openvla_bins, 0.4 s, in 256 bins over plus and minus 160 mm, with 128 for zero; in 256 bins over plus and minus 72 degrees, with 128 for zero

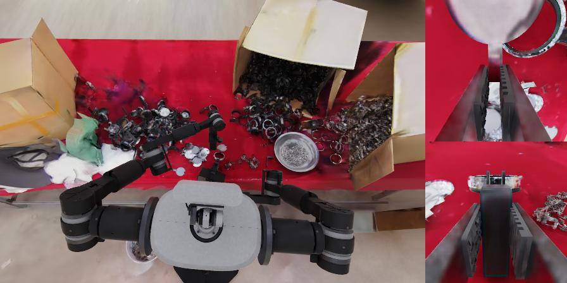R 20 147 1351, 24 -54 81, 95 28 -10, 19. L 2 29 1368, 0 58 81, 0 81 -58, 9. Camera 1299, 2 -47 -88

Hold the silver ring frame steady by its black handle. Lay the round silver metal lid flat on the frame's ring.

128 128 128 128 128 128 0 135 140 119 125 107 100 0
